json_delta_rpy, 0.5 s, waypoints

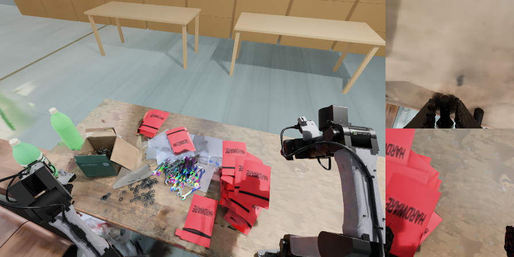R 274 -347 323, 50 2 -87, 1 -100 -1, 94. L 274 611 13, -1 0 -100, -2 -100 0, 19. Camera -123 46 867, 70 -3 -71, -5 -100 0

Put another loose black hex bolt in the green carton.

{"right": {"position": {"x": 0.0, "y": 0.2, "z": 0.1}, "rotation": {"roll": 0.0, "pitch": 0.0, "yaw": 0.1}}, "left": {"position": {"x": -0.9, "y": 0.3, "z": -4.0}, "rotation": {"roll": -0.1, "pitch": 0.3, "yaw": 0.4}, "grip": 0.03}}
